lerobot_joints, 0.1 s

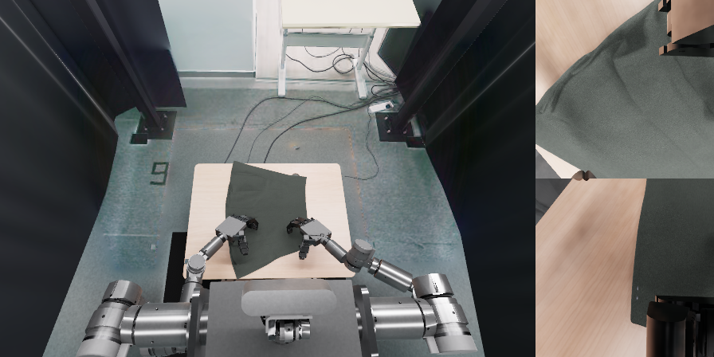R joints -102 70 -147 106 136 30 68, 290 -143 62, -46 29 -84, -88 -1 48, 124, tips -61 -28 152, -102 -168 146, -89 -204 137, -6 -90 64. L joints -64 -99 -91 93 -67 -35 -107, 312 115 62, -55 -28 -79, 83 -12 -54, 119, tips -62 50 146, -92 188 127, -64 203 126, -11 105 33. Camera 32 44 1332, 42 -3 -91, -2 -100 2
{"right_j1.pos": -102.5, "right_j2.pos": 70.1, "right_j3.pos": -146.6, "right_j4.pos": 106.1, "right_j5.pos": 136.2, "right_j6.pos": 29.6, "right_j7.pos": 68.0, "right_grip.pos": 100, "right_thumb_x.pos": -60.6, "right_thumb_y.pos": -28.3, "right_thumb_z.pos": 151.9, "right_index_x.pos": -102.0, "right_index_y.pos": -168.5, "right_index_z.pos": 146.3, "right_middle_x.pos": -88.7, "right_middle_y.pos": -204.2, "right_middle_z.pos": 137.2, "right_ring_x.pos": -5.5, "right_ring_y.pos": -89.9, "right_ring_z.pos": 64.0, "left_j1.pos": -64.0, "left_j2.pos": -99.2, "left_j3.pos": -90.7, "left_j4.pos": 93.3, "left_j5.pos": -66.7, "left_j6.pos": -34.6, "left_j7.pos": -107.5, "left_grip.pos": 93, "left_thumb_x.pos": -61.7, "left_thumb_y.pos": 49.7, "left_thumb_z.pos": 146.0, "left_index_x.pos": -92.3, "left_index_y.pos": 188.1, "left_index_z.pos": 127.1, "left_middle_x.pos": -63.9, "left_middle_y.pos": 203.2, "left_middle_z.pos": 125.8, "left_ring_x.pos": -10.9, "left_ring_y.pos": 104.8, "left_ring_z.pos": 32.9}

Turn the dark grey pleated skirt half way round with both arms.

{"right_j1.pos": -102.2, "right_j2.pos": 69.7, "right_j3.pos": -148.4, "right_j4.pos": 106.3, "right_j5.pos": 137.0, "right_j6.pos": 29.5, "right_j7.pos": 67.2, "right_grip.pos": 100, "right_thumb_x.pos": -60.4, "right_thumb_y.pos": -28.4, "right_thumb_z.pos": 151.8, "right_index_x.pos": -102.3, "right_index_y.pos": -168.8, "right_index_z.pos": 146.2, "right_middle_x.pos": -88.0, "right_middle_y.pos": -203.2, "right_middle_z.pos": 137.7, "right_ring_x.pos": -5.5, "right_ring_y.pos": -89.9, "right_ring_z.pos": 63.8, "left_j1.pos": -65.7, "left_j2.pos": -99.6, "left_j3.pos": -91.7, "left_j4.pos": 92.2, "left_j5.pos": -65.6, "left_j6.pos": -34.5, "left_j7.pos": -108.1, "left_grip.pos": 96, "left_thumb_x.pos": -61.3, "left_thumb_y.pos": 49.5, "left_thumb_z.pos": 146.0, "left_index_x.pos": -92.6, "left_index_y.pos": 188.5, "left_index_z.pos": 127.0, "left_middle_x.pos": -62.0, "left_middle_y.pos": 199.8, "left_middle_z.pos": 126.8, "left_ring_x.pos": -11.1, "left_ring_y.pos": 104.9, "left_ring_z.pos": 32.3}
